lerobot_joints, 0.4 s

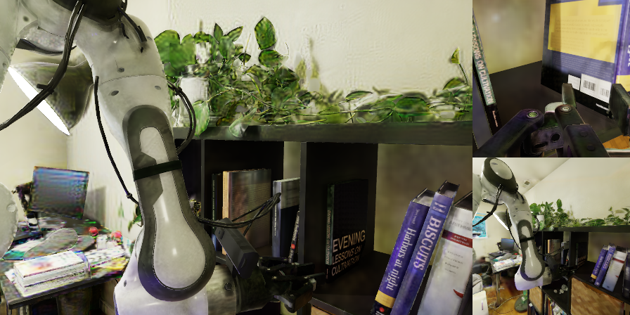R joints 33 21 -36 -155 -156 100 17, 541 -153 89, 90 -43 2, -42 -89 -16, 32. Camera 23 -448 346, 72 69 -7, 70 -72 1
{"j1.pos": 32.6, "j2.pos": 20.7, "j3.pos": -36.2, "j4.pos": -155.4, "j5.pos": -156.2, "j6.pos": 100.0, "j7.pos": 16.5, "grip.pos": 37}

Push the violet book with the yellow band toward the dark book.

{"j1.pos": 29.3, "j2.pos": 28.0, "j3.pos": -37.1, "j4.pos": -142.8, "j5.pos": -160.0, "j6.pos": 111.7, "j7.pos": 31.7, "grip.pos": 0}
